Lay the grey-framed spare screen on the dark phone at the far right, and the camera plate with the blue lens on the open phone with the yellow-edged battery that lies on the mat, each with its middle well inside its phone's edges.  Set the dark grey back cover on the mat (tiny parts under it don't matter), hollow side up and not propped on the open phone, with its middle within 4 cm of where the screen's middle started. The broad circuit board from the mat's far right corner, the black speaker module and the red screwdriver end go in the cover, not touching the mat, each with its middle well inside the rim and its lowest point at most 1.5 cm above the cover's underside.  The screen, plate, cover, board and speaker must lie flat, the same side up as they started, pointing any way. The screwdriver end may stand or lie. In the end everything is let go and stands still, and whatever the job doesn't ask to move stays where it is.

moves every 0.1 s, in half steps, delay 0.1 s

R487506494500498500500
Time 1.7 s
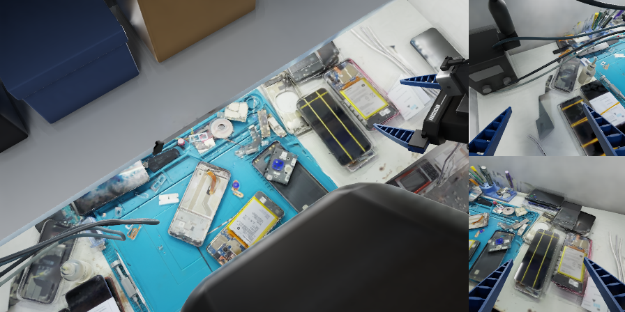C571 R568660331433560544554499584101e614632236 L398660218484556581598501519101e467637142

R476514489500496500500
R445530474499490502495
R420542465499486502500e493504486
R404554456497484501494e487508487
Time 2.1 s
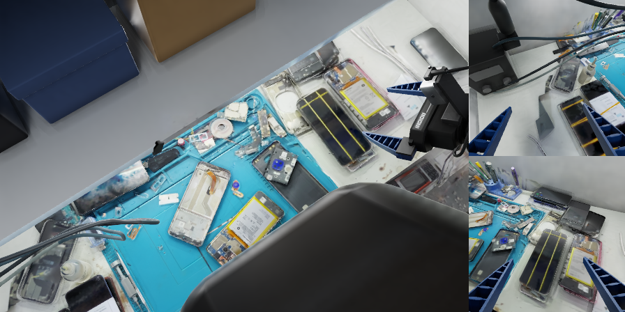C571 R560665328432560541551499586098e612633235 L398660218484556581598501519101e467637142

R403564448497482498500
R399564450497480501494
R396564454499480502495
R405562459499484502494
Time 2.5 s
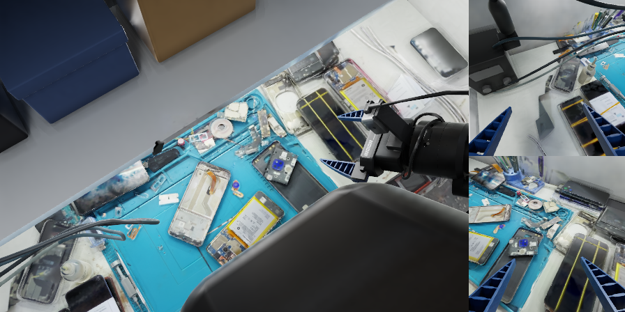C571 R542678319428562531539499592091e607637233 L398660218484556581598501519101e467637142

R412560459499484502500
R438544471499488502500e488510507
R457528481499494502500e502502508
R484514492
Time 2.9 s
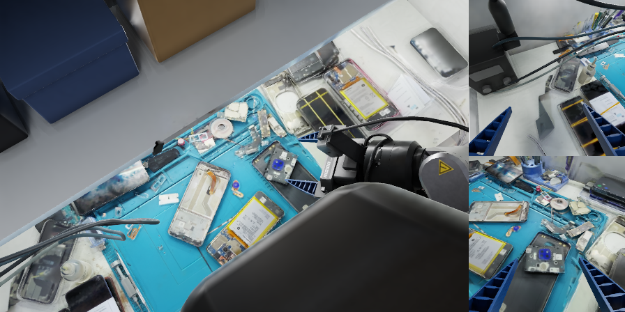C571 R527688312425562525531500595087e602641233 L398660218484556581598501519101e467637142

R493504496
hold
hold
R500510500500504500500
R502522501500508500500
